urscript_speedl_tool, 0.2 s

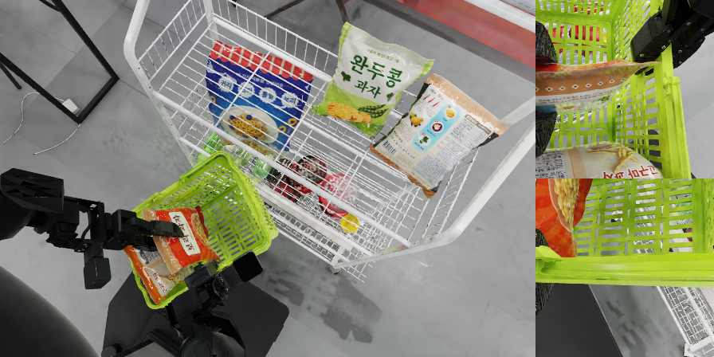R -123 881 21, 1 97 24, 52 20 -83, 7. L -227 853 93, 67 74 -5, -70 61 -38, 40. Camera 749, 0 96 28, 100 0 0

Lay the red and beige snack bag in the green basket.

speedl(in_tool([0.000, 0.000, 0.000, 0.00, 0.00, 0.00]), a=5) # right
rq_move(255) # right
speedl(in_tool([-0.007, 0.003, 0.006, 0.00, 0.00, 0.00]), a=5) # left
rq_move(165) # left
